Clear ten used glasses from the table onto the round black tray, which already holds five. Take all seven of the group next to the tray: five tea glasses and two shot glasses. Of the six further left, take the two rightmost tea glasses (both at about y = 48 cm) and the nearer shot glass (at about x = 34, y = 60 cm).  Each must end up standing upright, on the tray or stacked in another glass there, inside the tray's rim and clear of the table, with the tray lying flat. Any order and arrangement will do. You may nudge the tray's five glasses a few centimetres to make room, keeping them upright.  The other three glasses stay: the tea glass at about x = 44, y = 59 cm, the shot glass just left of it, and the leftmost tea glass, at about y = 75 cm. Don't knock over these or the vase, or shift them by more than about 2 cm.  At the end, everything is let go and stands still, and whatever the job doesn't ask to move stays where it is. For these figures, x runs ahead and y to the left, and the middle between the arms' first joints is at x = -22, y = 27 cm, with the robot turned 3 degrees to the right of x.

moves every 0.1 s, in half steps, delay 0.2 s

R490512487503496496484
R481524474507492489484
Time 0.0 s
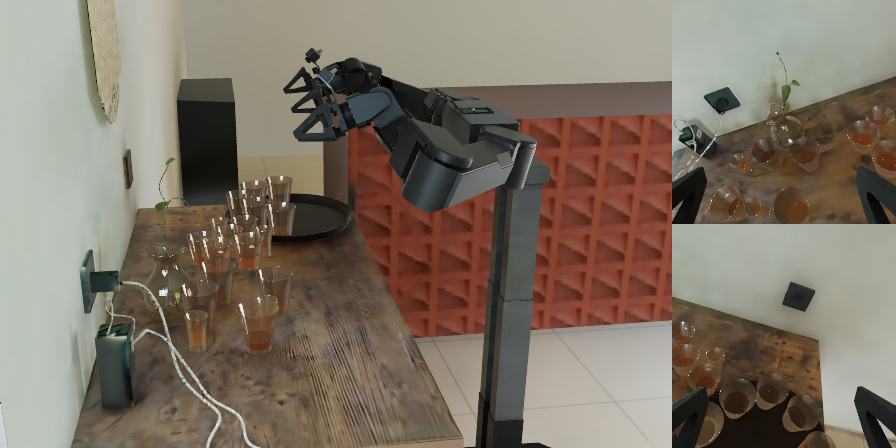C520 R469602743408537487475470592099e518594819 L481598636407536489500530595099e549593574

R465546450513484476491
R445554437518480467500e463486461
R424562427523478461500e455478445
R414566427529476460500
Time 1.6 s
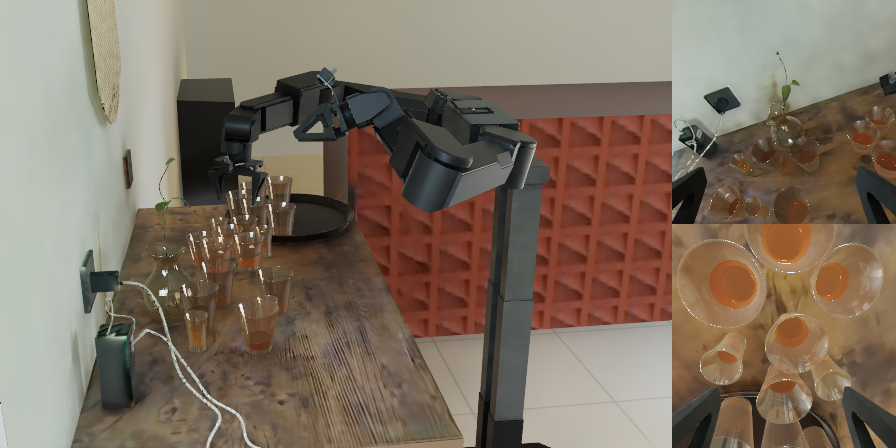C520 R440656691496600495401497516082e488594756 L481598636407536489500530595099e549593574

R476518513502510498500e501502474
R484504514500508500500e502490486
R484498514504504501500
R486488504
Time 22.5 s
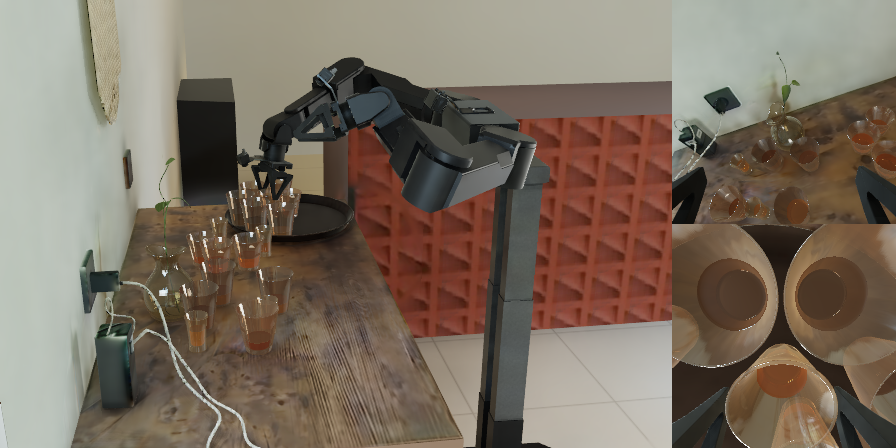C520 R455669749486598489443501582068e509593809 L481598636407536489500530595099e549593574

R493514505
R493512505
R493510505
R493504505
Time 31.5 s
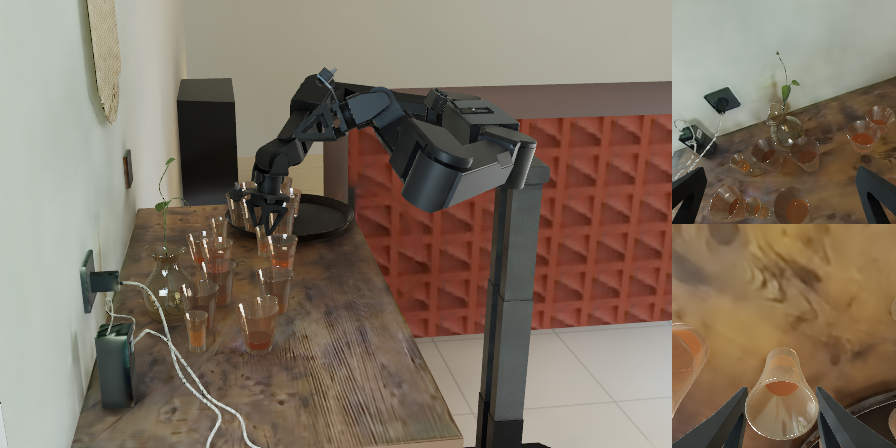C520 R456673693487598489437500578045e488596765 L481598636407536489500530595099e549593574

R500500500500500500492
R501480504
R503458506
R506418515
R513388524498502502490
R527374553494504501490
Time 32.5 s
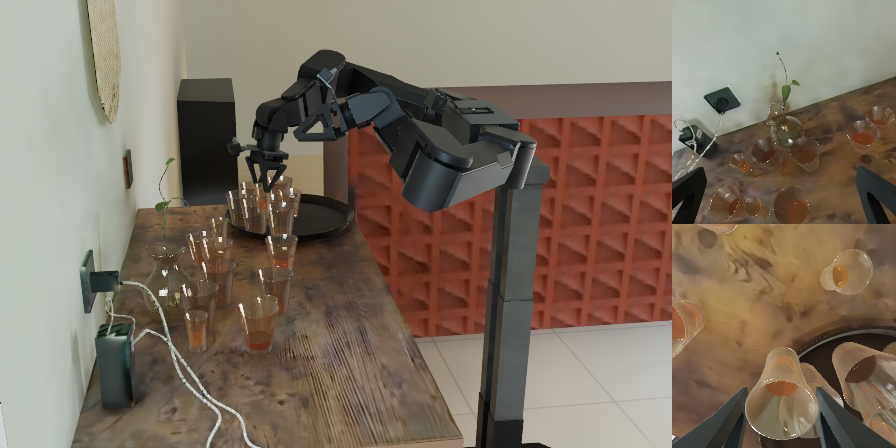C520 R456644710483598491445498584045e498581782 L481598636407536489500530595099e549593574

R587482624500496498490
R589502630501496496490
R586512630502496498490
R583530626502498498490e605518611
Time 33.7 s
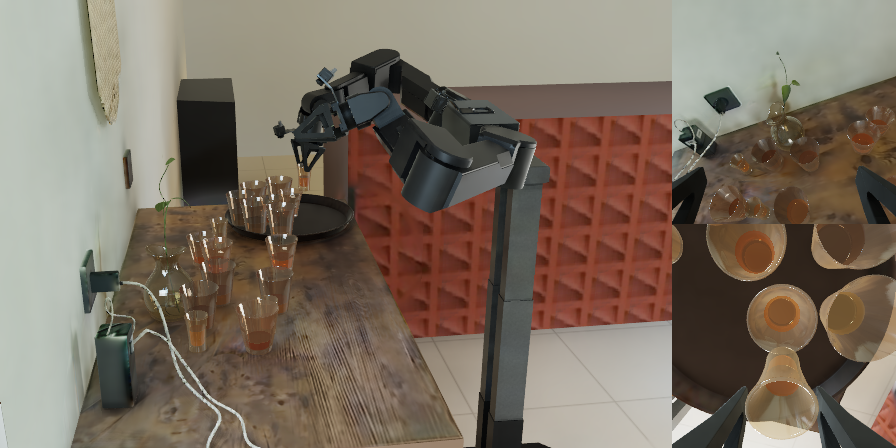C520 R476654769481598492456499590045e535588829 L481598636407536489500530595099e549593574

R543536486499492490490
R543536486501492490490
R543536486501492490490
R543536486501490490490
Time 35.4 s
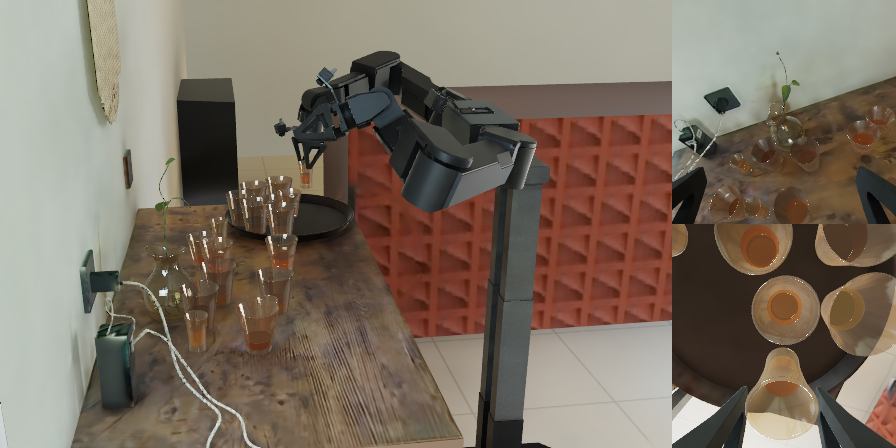C520 R478652769483598493453498588045e535589830 L481598636407536489500530595099e549593574

R520488483496494501490
R522490483
R524492483496496501490
R524492483496494501490
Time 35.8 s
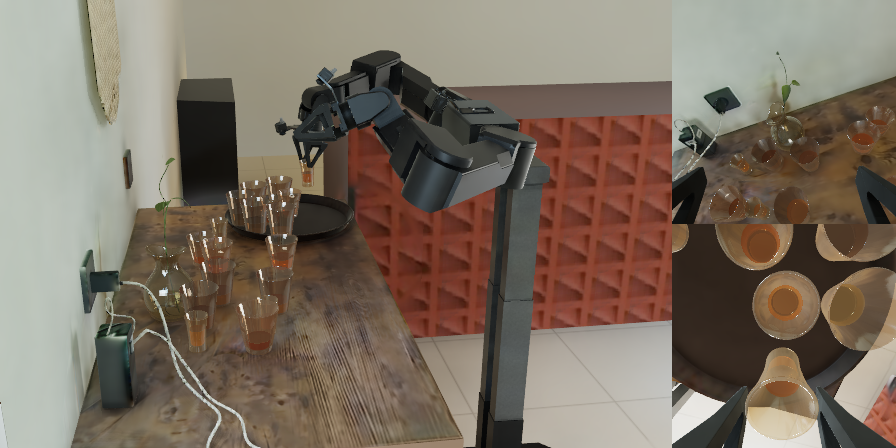C520 R478651769485599494454498589045e535589830 L481598636407536489500530595099e549593574

R524492481496492501490
R524492481496492501490
R524494481496492501490
R524494481496492501490
R520496485498492500490
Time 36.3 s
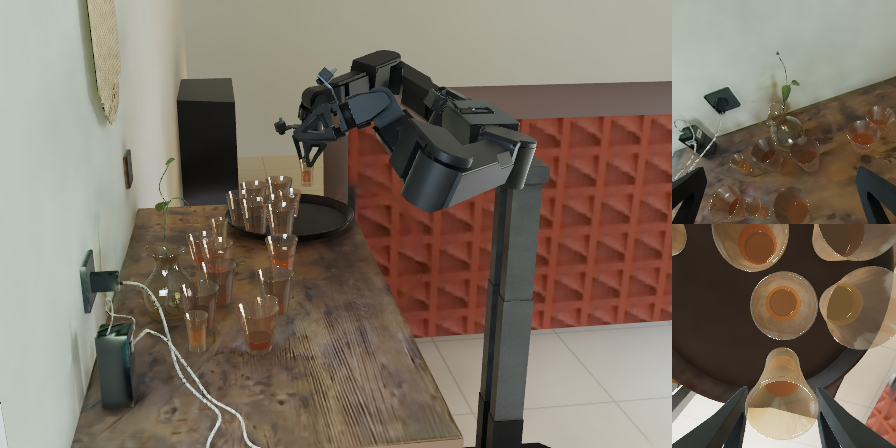C520 R479651769485599493455499589045e536589830 L481598636407536489500530595099e549593574

R515498490
R507500495
R504500498
hold
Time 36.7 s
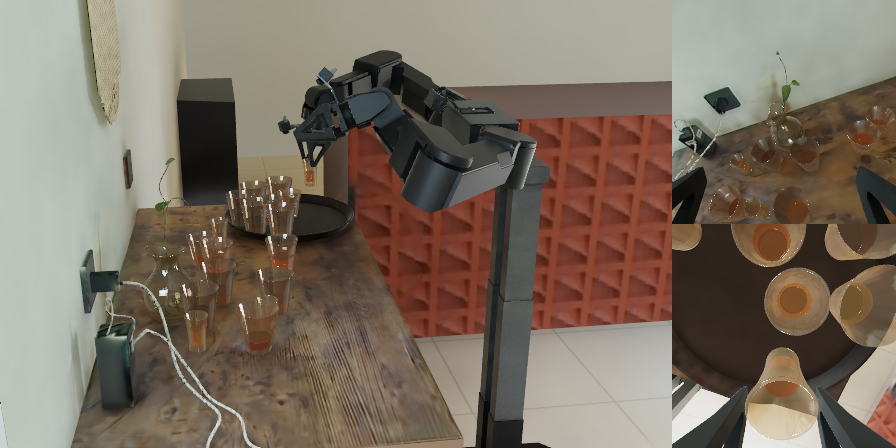C520 R481650767485598492452500588045e536589830 L481598636407536489500530595099e549593574

hold
R502522500
R502546502
R506566503
R507574507503500496490
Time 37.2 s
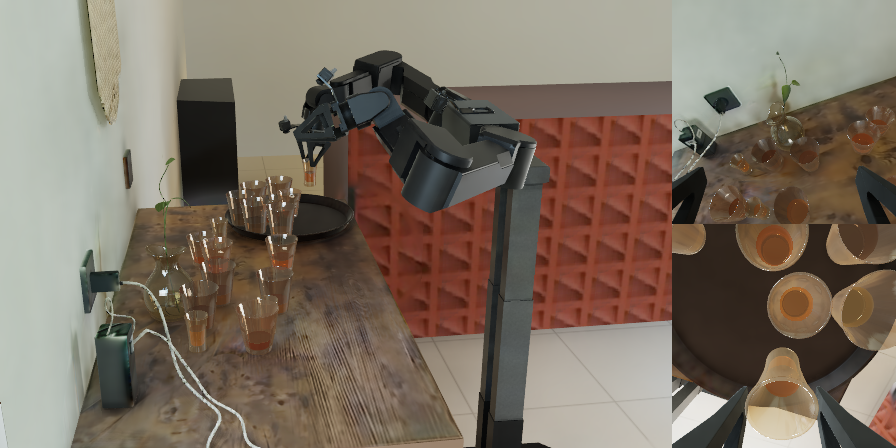C520 R480652766482598490452501588045e536590830 L481598636407536489500530595099e549593574

R507560507503500496490
R505548507
R503542506
R505540505
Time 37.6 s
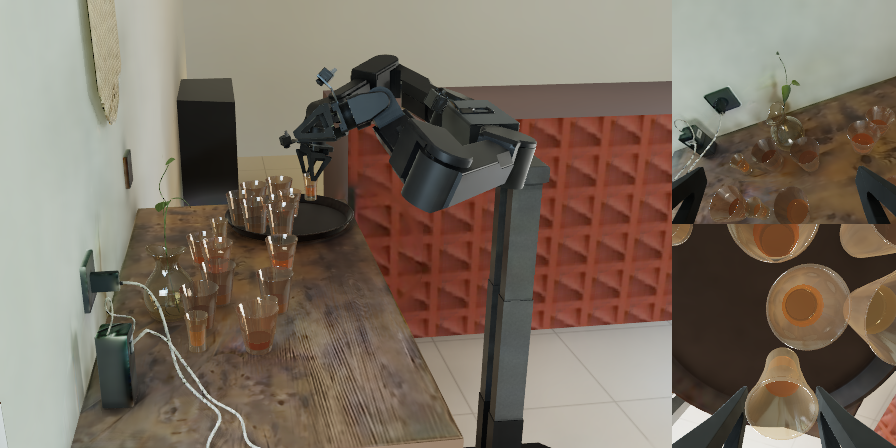C520 R481662766483598489452501588045e534593830 L481598636407536489500530595099e549593574

R503536506e488524500
R502530504e490524499
R500524502
R497518504
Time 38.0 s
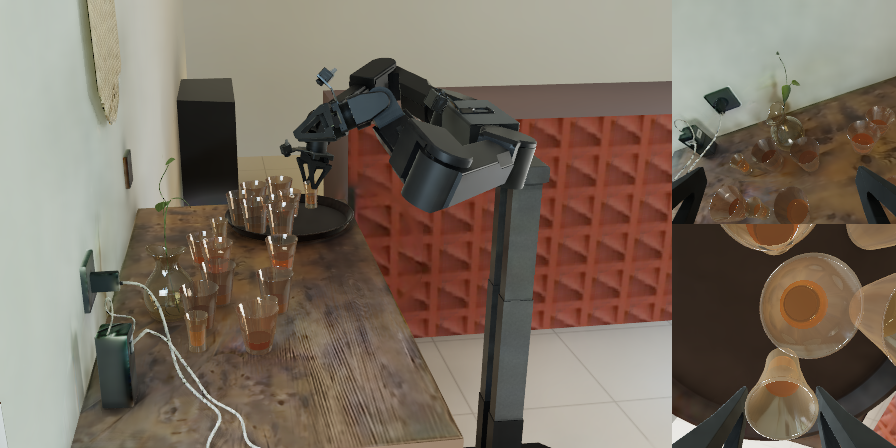C520 R482668766486598490452502587045e533595830 L481598636407536489500530595099e549593574

R495518505
R497522504
R497518504
R497512506
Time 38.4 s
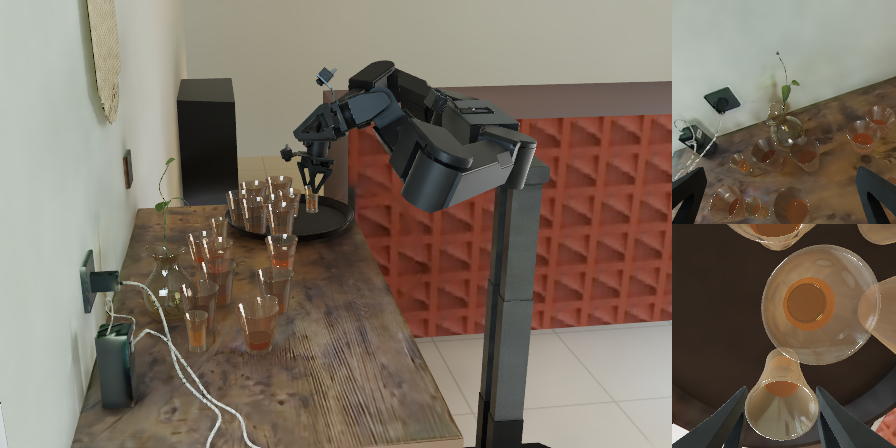C520 R482670766485598490452502588045e532597830 L481598636407536489500530595099e549593574

R497510506
R497510506
R497510506
R497510506
R497508504
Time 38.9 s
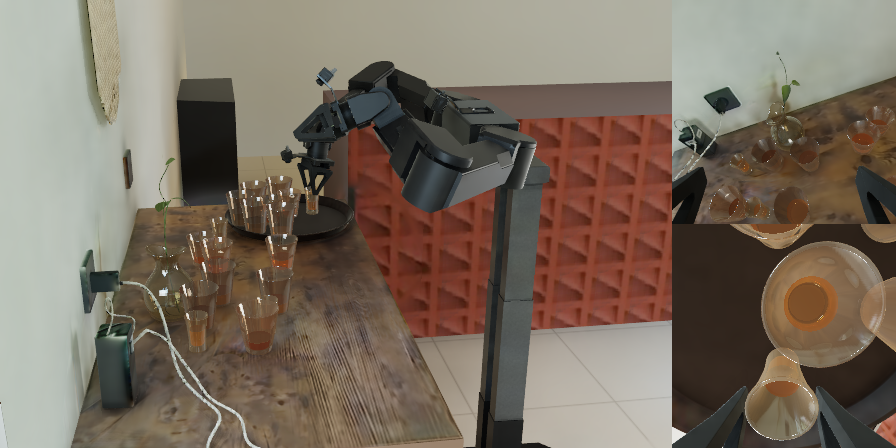C520 R482670766484598490452501587045e532597830 L481598636407536489500530595099e549593574

R497506504
R496504502
R496502502
R496502502
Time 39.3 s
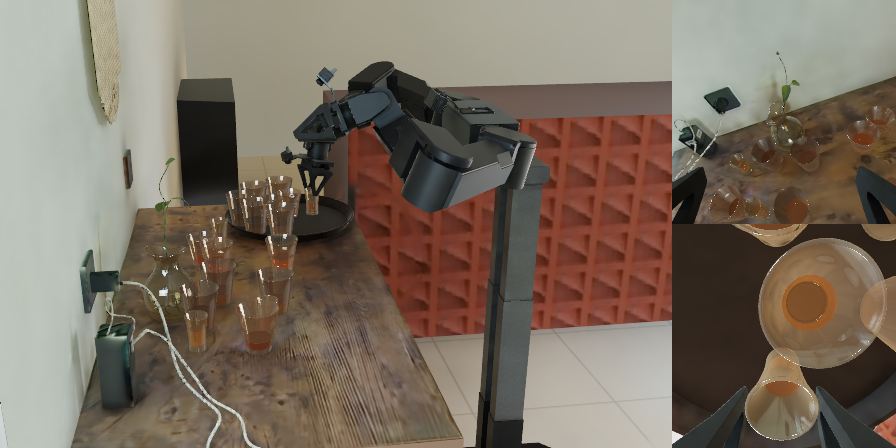C520 R482671767485598491451501587045e532597830 L481598636407536489500530595099e549593574

R496500502
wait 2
R498500500502500500514
R498500502502500500506
hold
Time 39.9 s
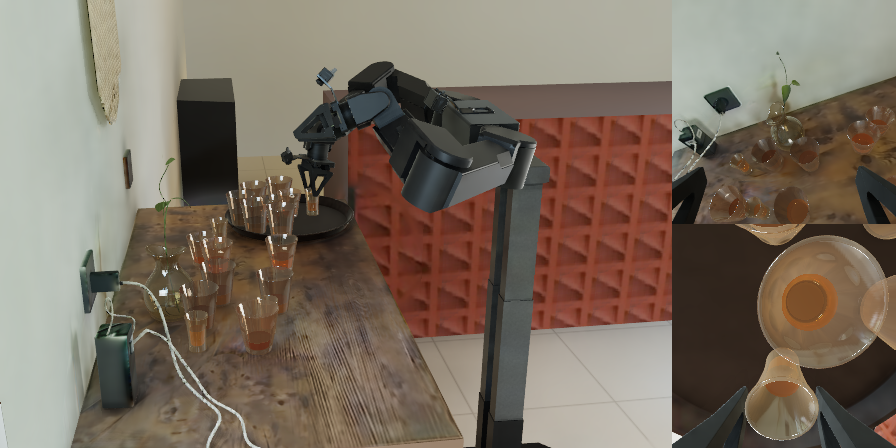C520 R482671767484598491452500588046e532597830 L481598636407536489500530595099e549593574

hold
hold
hold
hold
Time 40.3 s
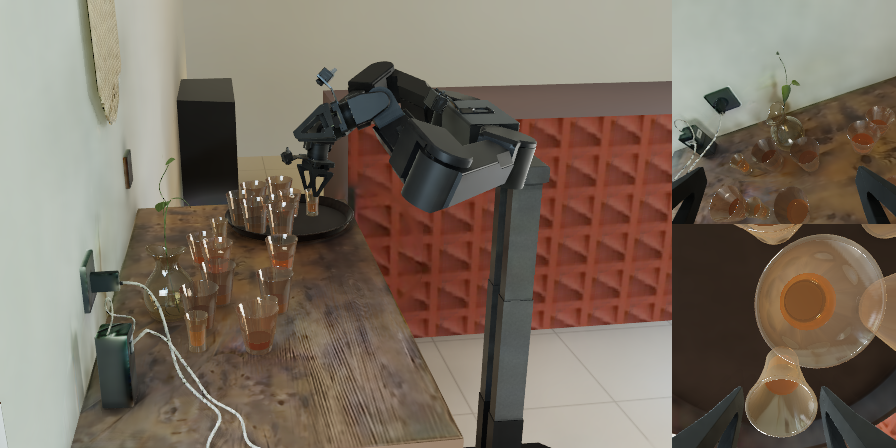C520 R482672767485598491452500588051e532597830 L481598636407536489500530595099e549593574

R498484498
R498468500
R494450487
R491438475497500504500
R489440431493492505539
R485446401493488507539
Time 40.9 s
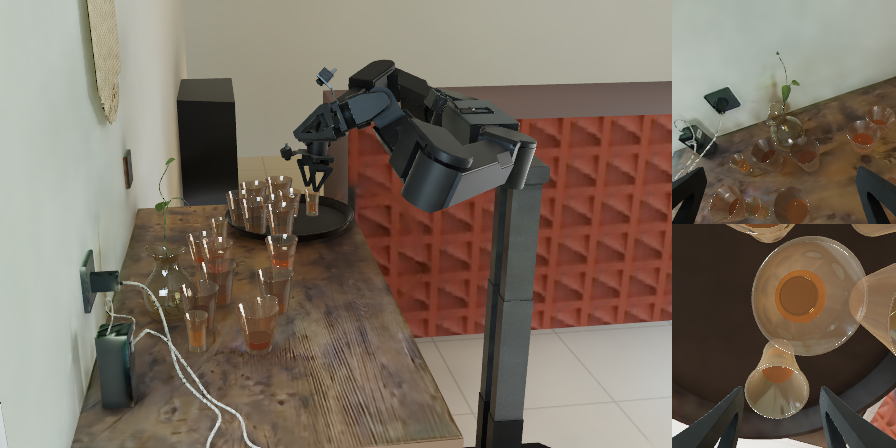C520 R481665767486599493453499588051e529595828 L481598636407536489500530595099e549593574

R487458369495482507527
R489464354493480507507
R492474348493478507500
R491480354495480505500
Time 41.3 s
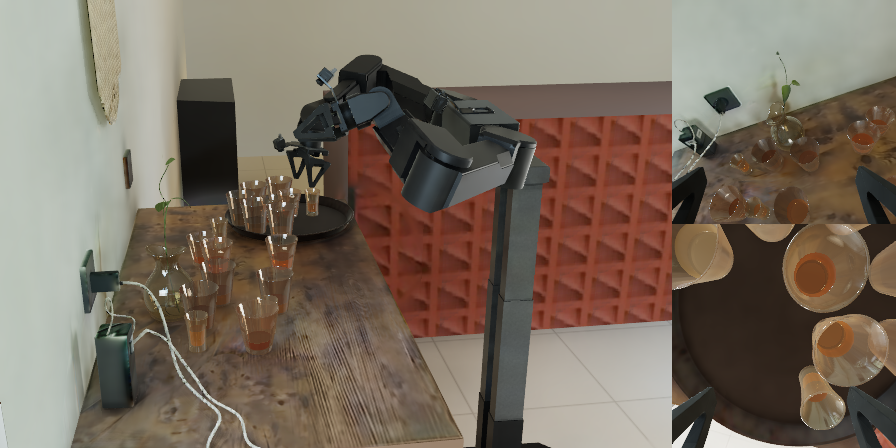C520 R477657745481598489447499585089e517590816 L481598636407536489500530595099e549593574

R489488356494482503500
R473484358492488503500
R466484361490490503500e437514391
R464486362491490505500e445518390
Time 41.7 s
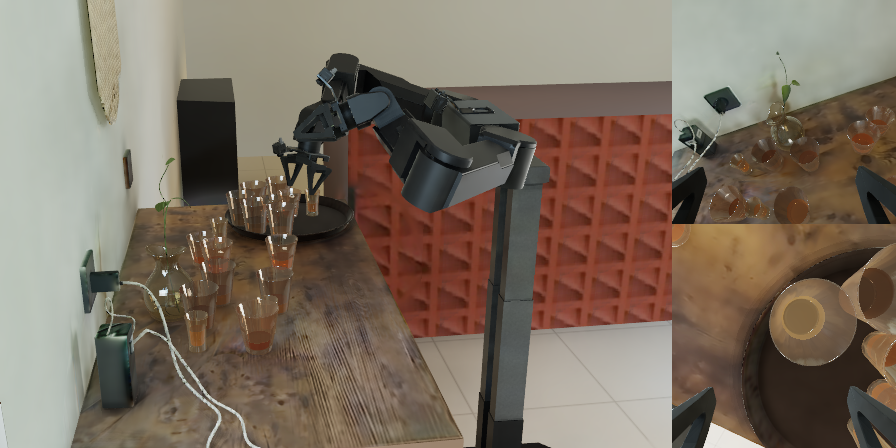C520 R476655716480597484435499576089e501588795 L481598636407536489500530595099e549593574

R464492362493492505500
R464492360493492505500
R463500374493494505500
R464510394493496505500
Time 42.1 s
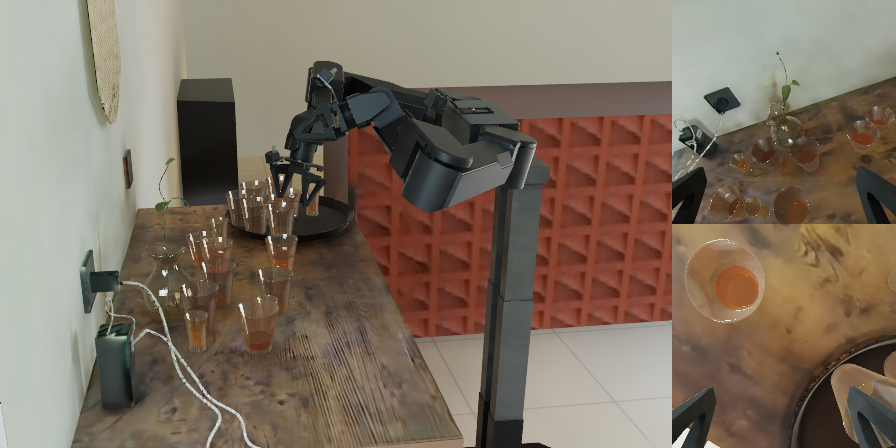C520 R473654689479595479427499568089e492590773 L481598636407536489500530595099e549593574

R469520431494500503500
R474526457494502501500
R478524483
R481522496
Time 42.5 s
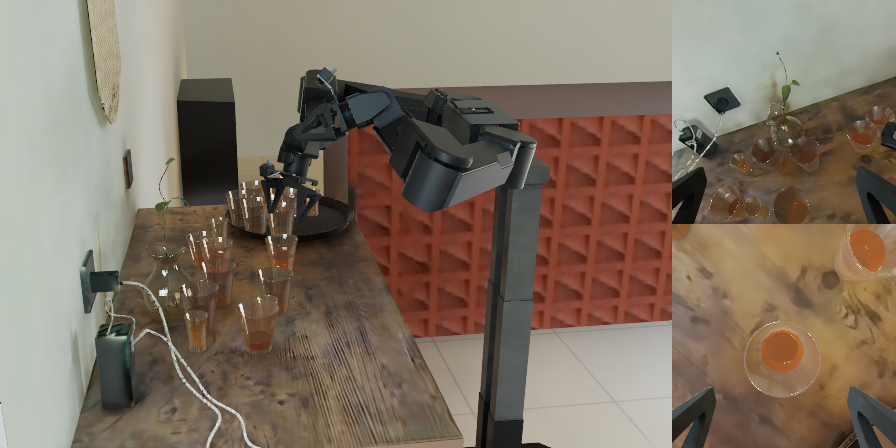C520 R470657672478594474423500564089e488593759 L481598636407536489500530595099e549593574

R486512500
R488506500
R488502500
R486500500
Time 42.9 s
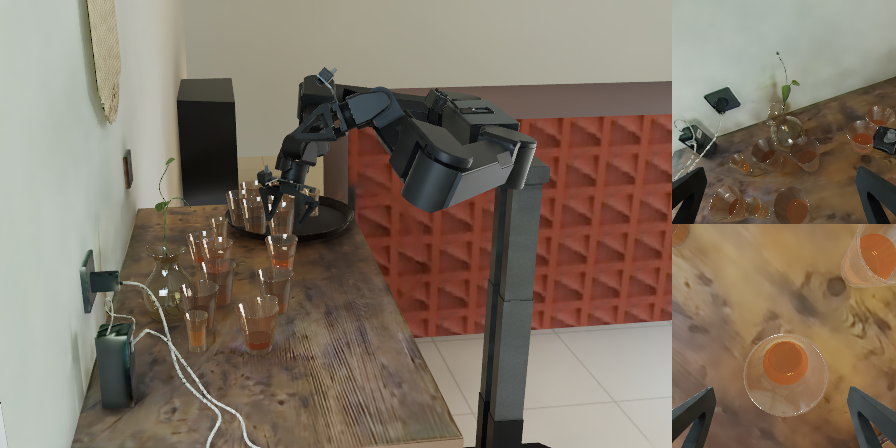C520 R469660672478594474424500565089e488595757 L481598636407536489500530595099e549593574

R486502502
R486502502
R490502501
R494500501
hold
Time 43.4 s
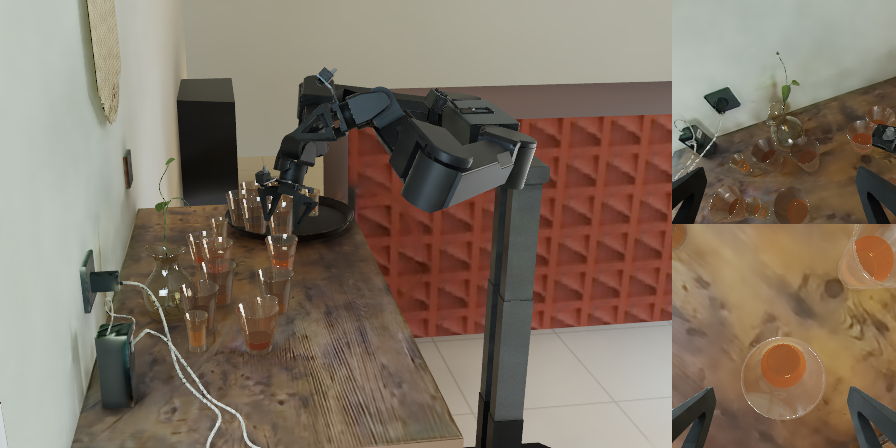C520 R468660672478594474425501566089e488596757 L481598636407536489500530595099e549593574

hold
hold
R500514498
R500528498
R502538500
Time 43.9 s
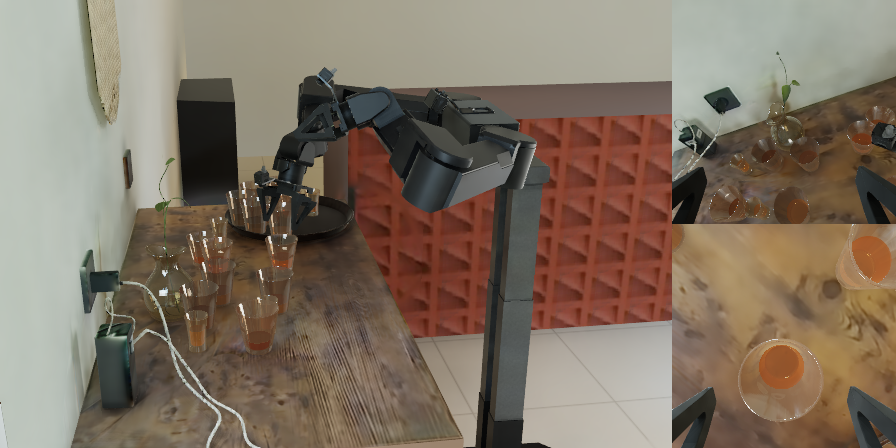C520 R467660671477594473425500566089e488597757 L481598636407536489500530595099e549593574

R504534499
R502524500
R502518500
R500514500
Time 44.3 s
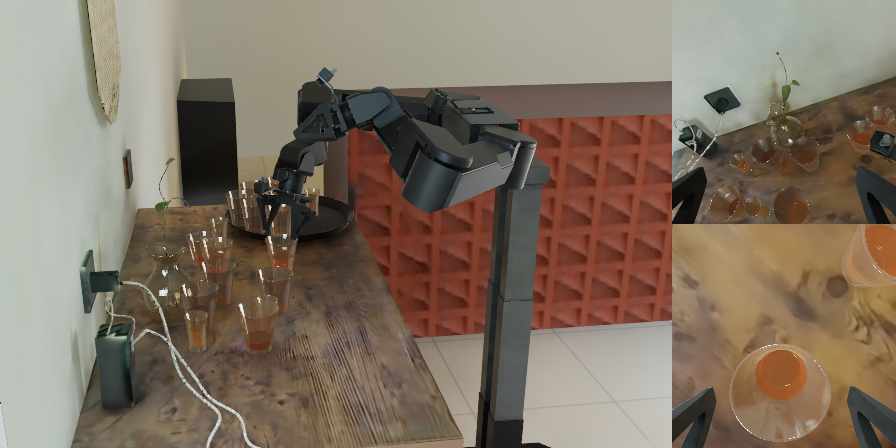C520 R467667671477594473425501566089e487600756 L481598636407536489500530595099e549593574

R500512500
R500514498
R502516500
R504516499
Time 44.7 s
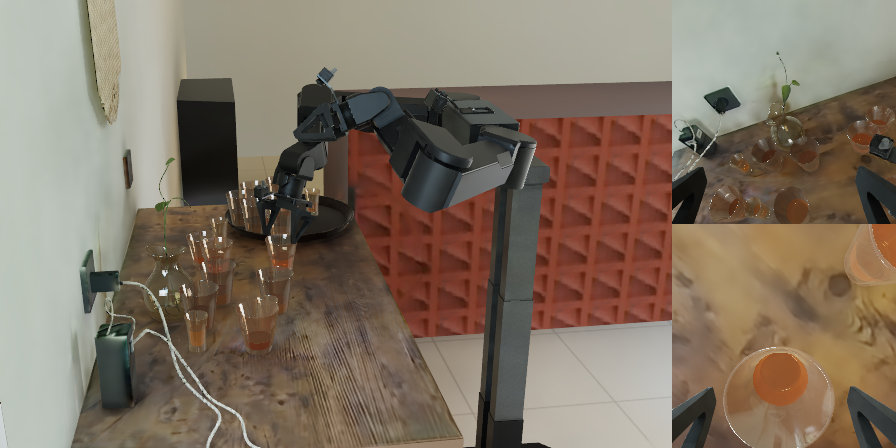C520 R467669671477594473425501566089e487601756 L481598636407536489500530595099e549593574

R502508500
hold
hold
hold
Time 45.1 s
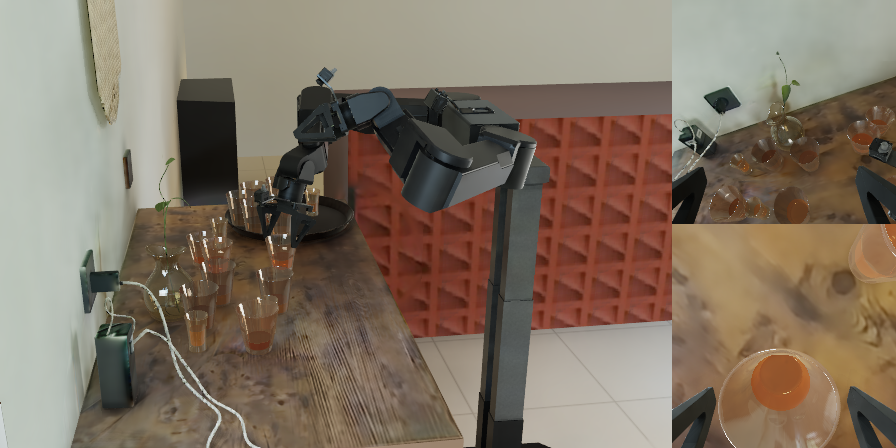C520 R467671672478594474425501566089e486603756 L481598636407536489500530595099e549593574

R502502498500498500478
R502502500500498502478
R500500500502500500487
R504500499502500500492
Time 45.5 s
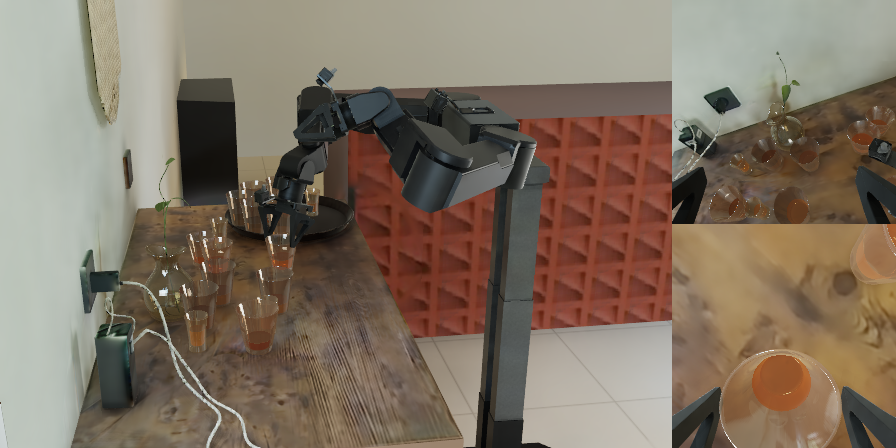C520 R467671671477594473424500565075e486603756 L481598636407536489500530595099e549593574

R502500500500500500492
R502500500500498500492
R501480506
R501460508
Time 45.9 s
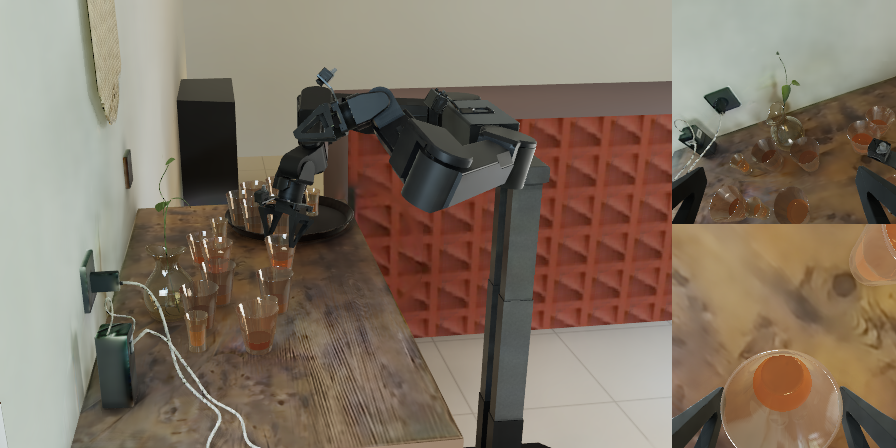C520 R467671671477594474425500566075e487602755 L481598636407536489500530595099e549593574

R499424522
R502392532
R501374568494500503490
R519382596494496503490
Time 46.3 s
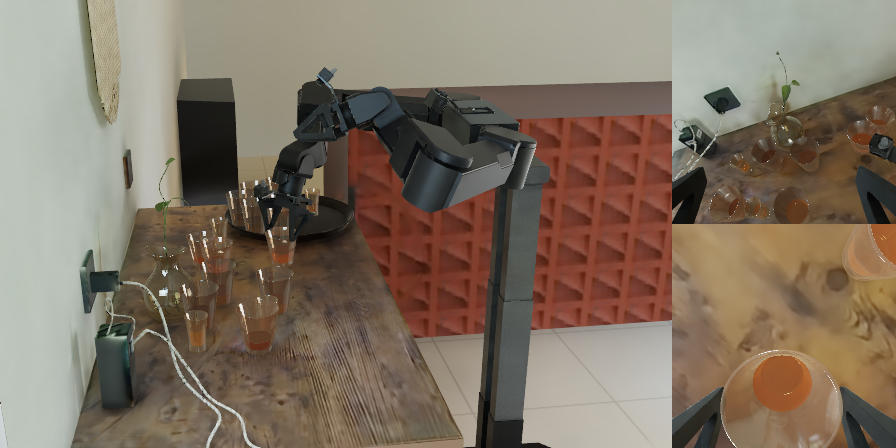C520 R466662674478595477426499567075e488596760 L481598636407536489500530595099e549593574

R534412619496492501490
R543432626496490501490
R546454633496492501490e560494650
R546464637496492501490e572504648
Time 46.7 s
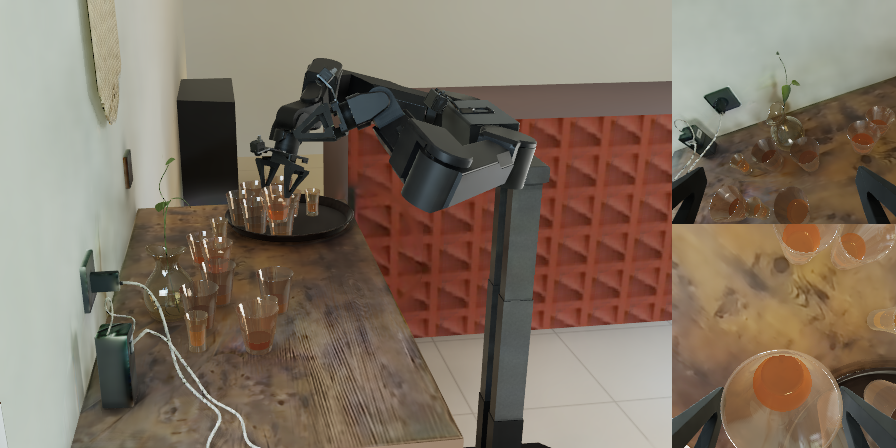C520 R465645697477594476427499568075e496587781 L481598636407536489500530595099e549593574

R544474637496490502490
R540474638499492504490
R538478640499494504490
R538482638499494504490
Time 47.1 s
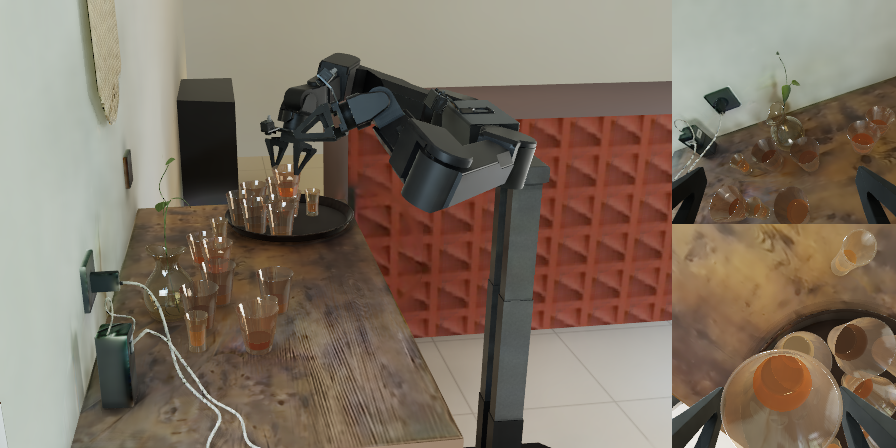C520 R469640725479594474425502566075e510588807 L481598636407536489500530595099e549593574

R538488638
R538488636
R534492637
R525494642e617522563
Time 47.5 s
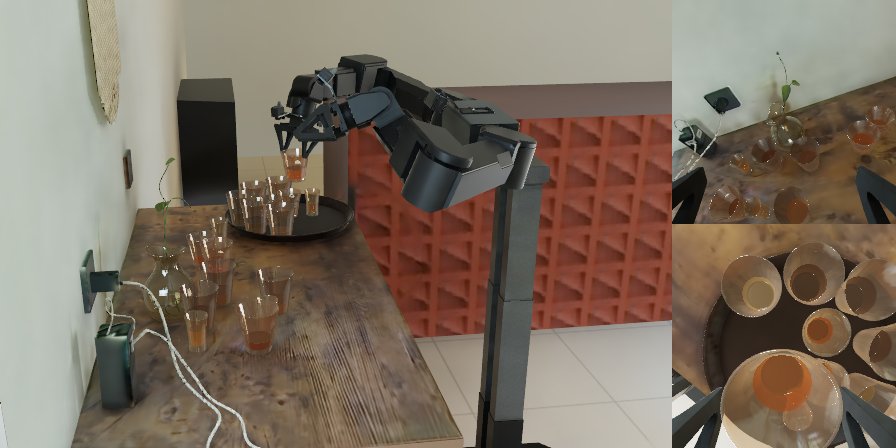C520 R473639752480594474423502564075e530592827 L481598636407536489500530595099e549593574

R513502631499506504490e601520547
R498502627499510504490
R497518587498508502490
R495528557496510502490
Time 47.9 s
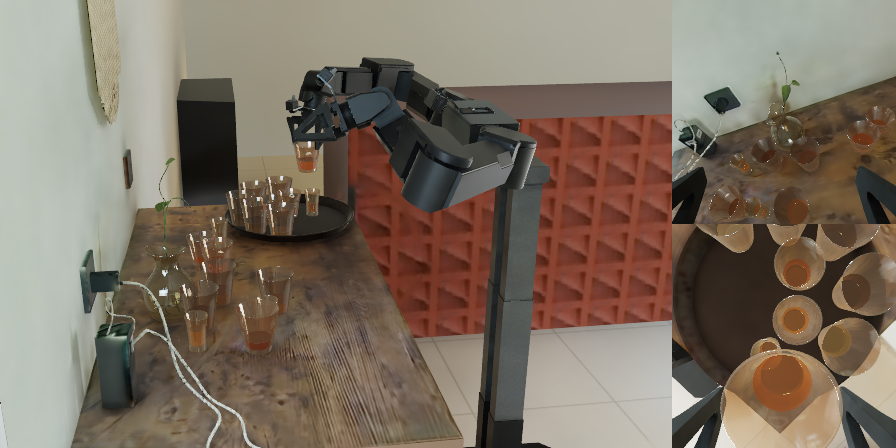C520 R479640776480594474420500560075e547596837 L481598636407536489500530595099e549593574

R499528526
R500528518
R500512514
R500502514
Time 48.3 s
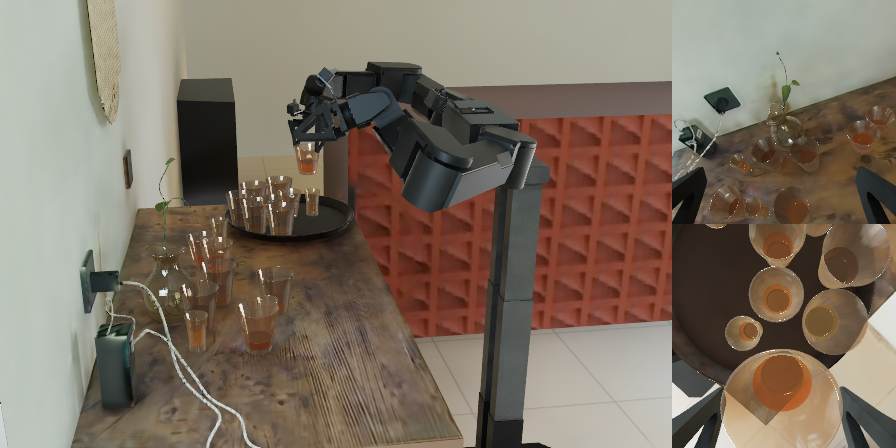C520 R478645781479594473422500562075e552599839 L481598636407536489500530595099e549593574

R500496512
R500496512
R500496512
R500496512
R499496510
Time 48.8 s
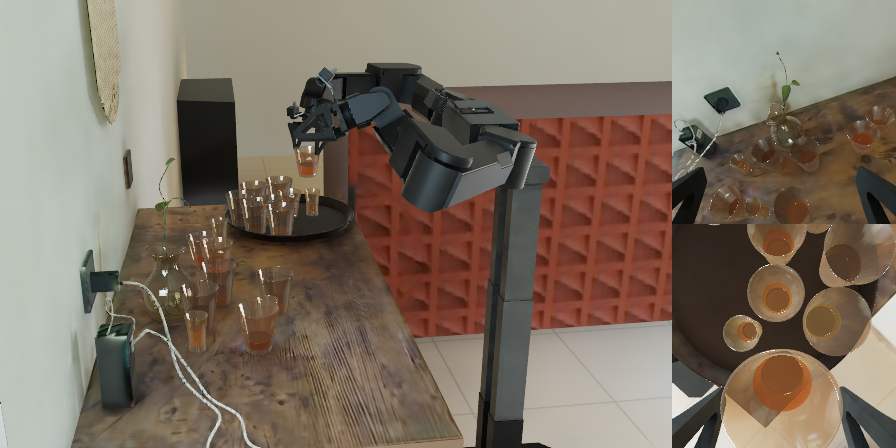C520 R478646782479594473422500562075e552599839 L481598636407536489500530595099e549593574

R499498506
R498496502
R498496502
R498496500
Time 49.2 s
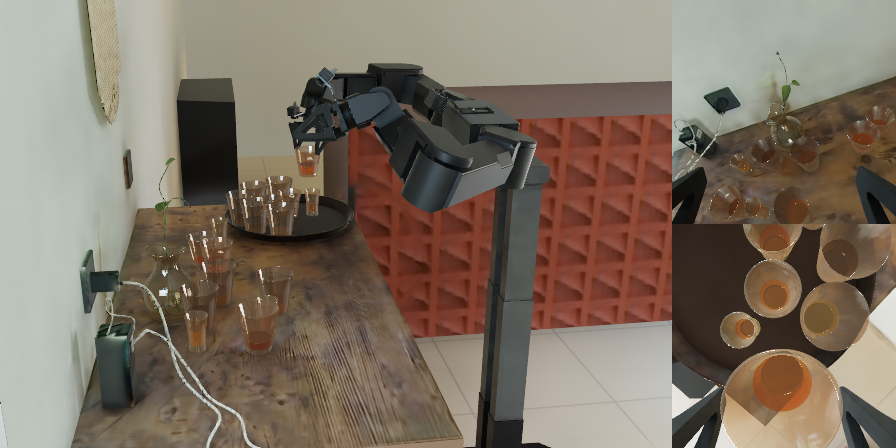C520 R478646783478594473423500563075e553599840 L481598636407536489500530595099e549593574

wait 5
R500520502
R500540502
R504562503
R508572501501500494490
R510572499503500494490
R510562499
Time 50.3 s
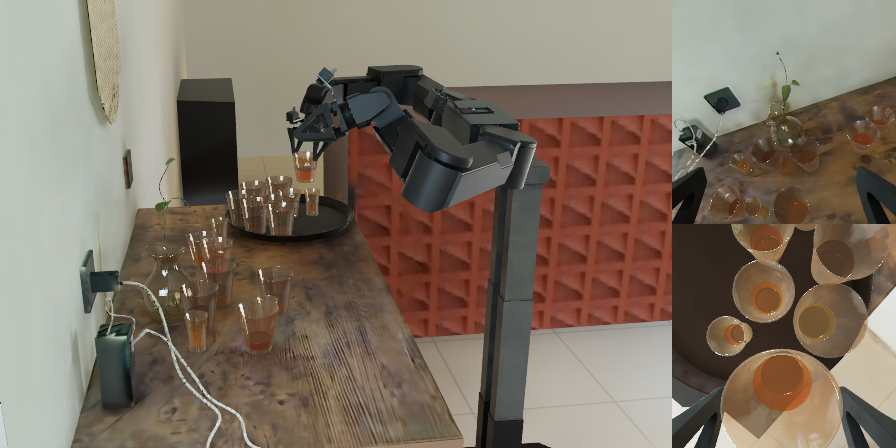C520 R476654783476593472423499564075e553600840 L481598636407536489500530595099e549593574

R511544494
R511538494
R509534493
R511536493
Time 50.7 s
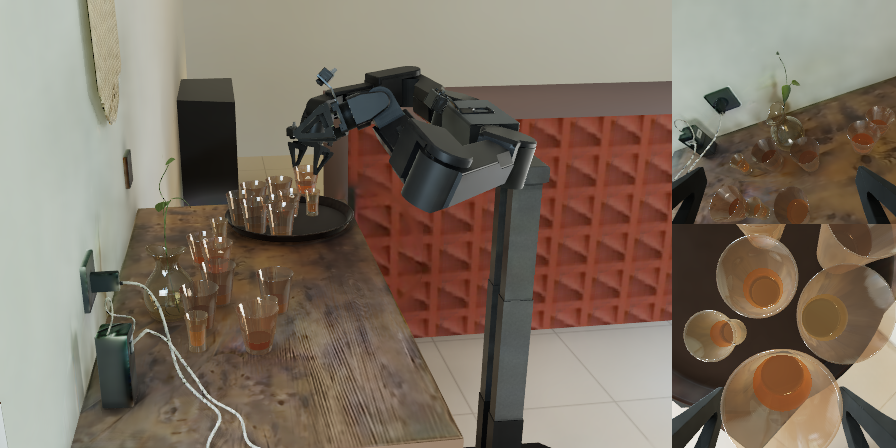C520 R476662784476593473423498564075e551601839 L481598636407536489500530595099e549593574

R509530493
R509522493
R507520493
R505522491
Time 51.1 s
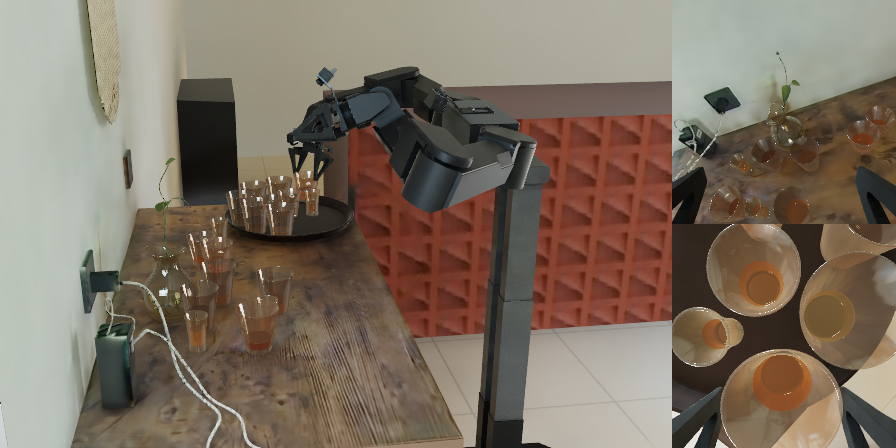C520 R477666784477594473424499564075e551602839 L481598636407536489500530595099e549593574

R507528493
R507526493
R505520495
R505512493
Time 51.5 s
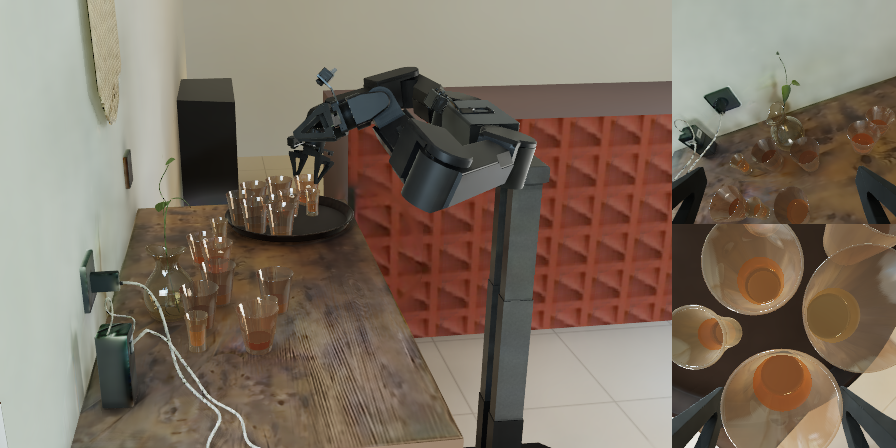C520 R477668784476593473424499564075e551602839 L481598636407536489500530595099e549593574

R503510494
R503510494
R503510494
R505510493
R503506494
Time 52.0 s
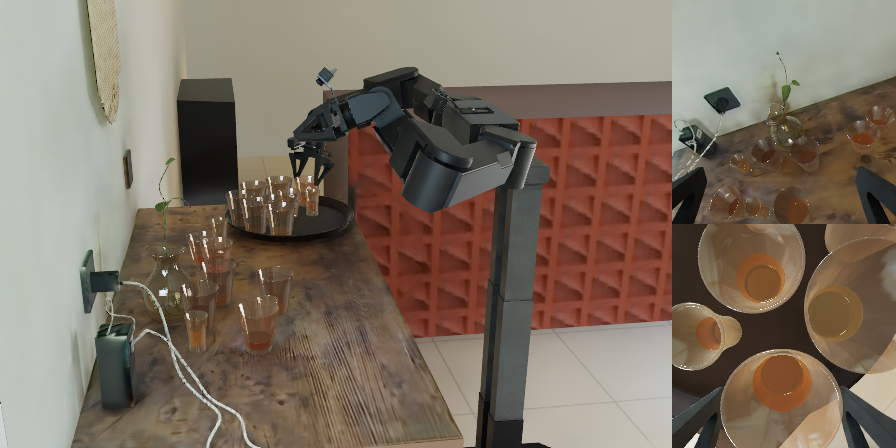C520 R478669784477594473424500565075e550602839 L481598636407536489500530595099e549593574

R501504492
R501502494
hold
hold
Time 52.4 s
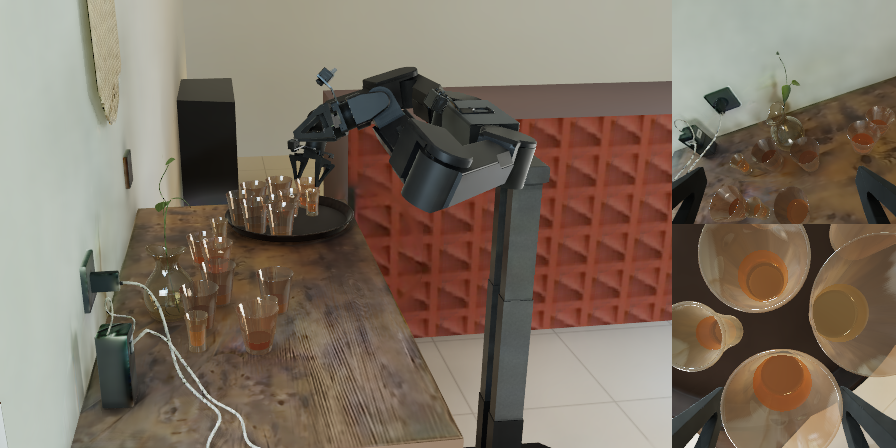C520 R478670784478594474423500564075e550602839 L481598636407536489500530595099e549593574

hold
R502500498498498500514
R500500498498498500505
hold
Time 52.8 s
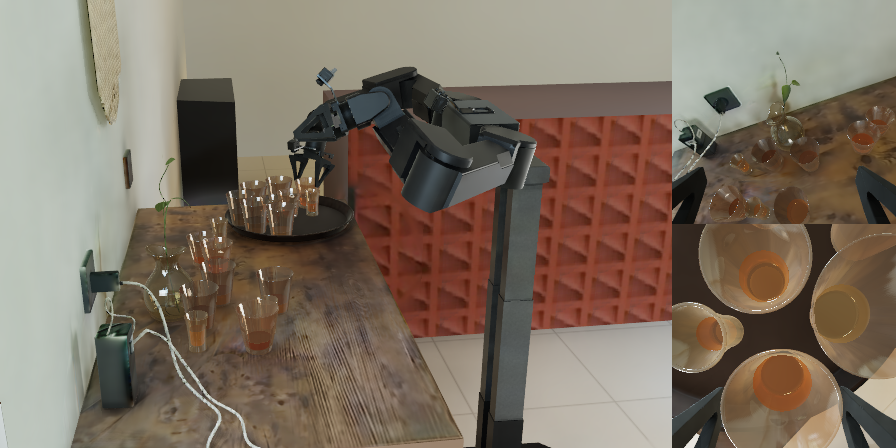C520 R478670783478594473423500564077e549602839 L481598636407536489500530595099e549593574

hold
hold
hold
hold
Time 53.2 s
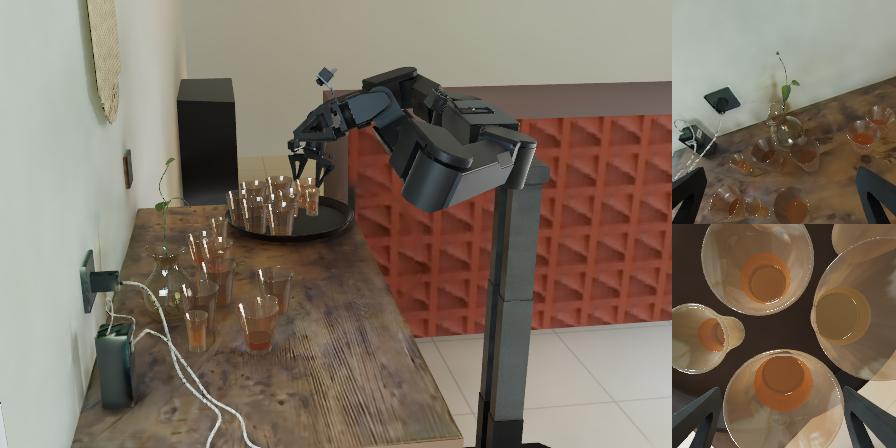C520 R478670783478594473423500563080e550602839 L481598636407536489500530595099e549593574

R500486502
R500470502
R493448493498504502500
R484430484499504504500
R467430450497510506480
R451438418497514504480
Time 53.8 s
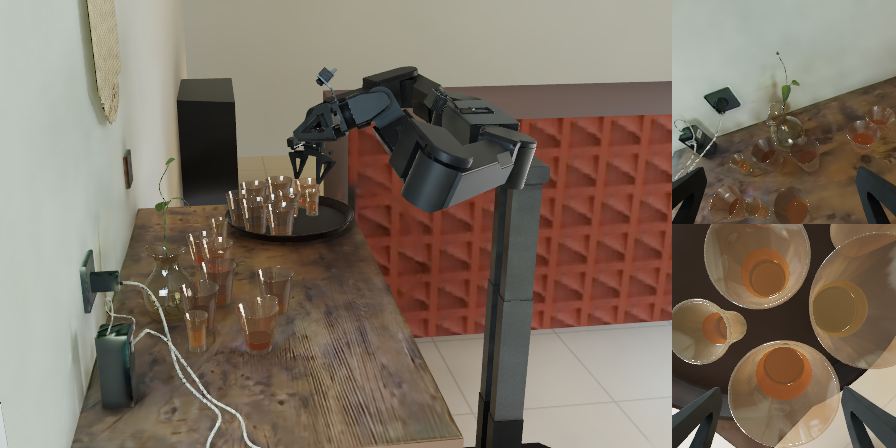C520 R478664784480595475425501566080e547601838 L481598636407536489500530595099e549593574

R446450378498512502490
R440458363499518504500
R445470354498516502500
R448476351498514502500
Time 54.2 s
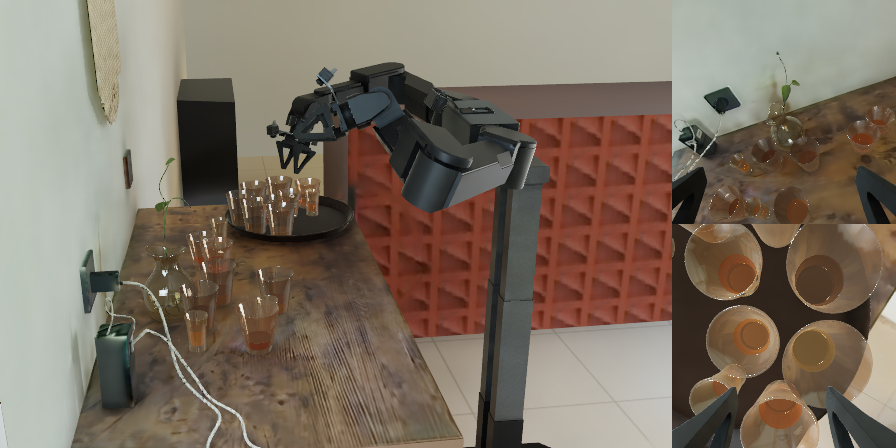C520 R462656770473594481442500582059e533596830 L481598636407536489500530595099e549593574

R445482360498518502500
R438488367498522500500
R426492379498528498500
R420490381498530500500
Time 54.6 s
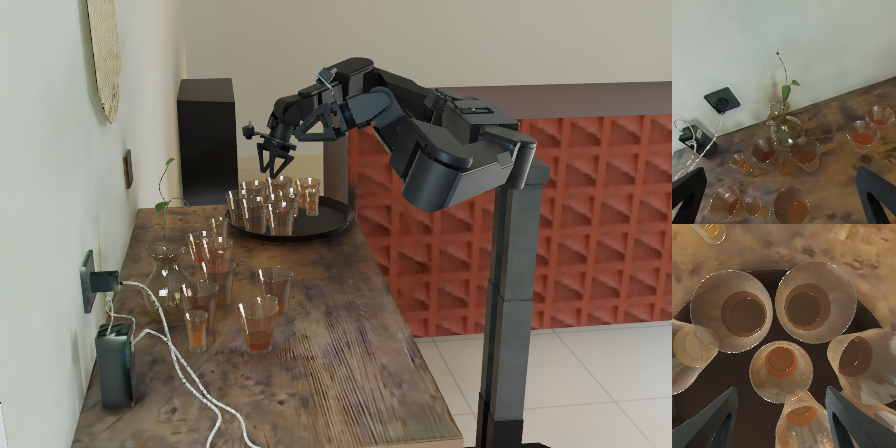C520 R451653743469594486456499590059e511592810 L481598636407536489500530595099e549593574

R420494383498530500500
R420500383498532500500
R429512400496530501500e447528374
R438520413496526501500e461536388
